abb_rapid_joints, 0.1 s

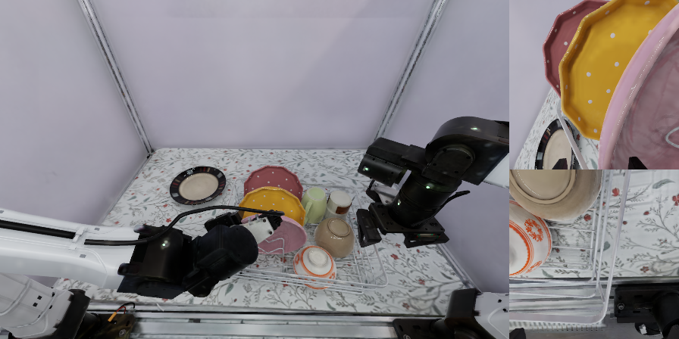R joints 46 74 72 -89 -1 46, 131 -262 190, -1 -1 -100, -1 -100 1, 94. L joints -82 89 56 -10 -53 15, 185 43 187, 86 -32 -40, -51 -45 -73, 40. Camera -93 8 579, 77 2 -64, 2 -100 -1
T_ROB_R: MoveAbsJ [45.8,74.0,71.8,-88.6,-0.6,45.9], vmax, fine, tool0;
T_ROB_R: g_MoveTo 93.6;
T_ROB_L: MoveAbsJ [-82.2,89.3,55.5,-10.0,-53.4,15.2], vmax, fine, tool0;
T_ROB_L: g_MoveTo 39.5;

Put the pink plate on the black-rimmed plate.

T_ROB_L: MoveAbsJ [-81.4,90.2,55.7,-8.5,-52.5,16.0], vmax, fine, tool0;
T_ROB_L: g_MoveTo 40.0;
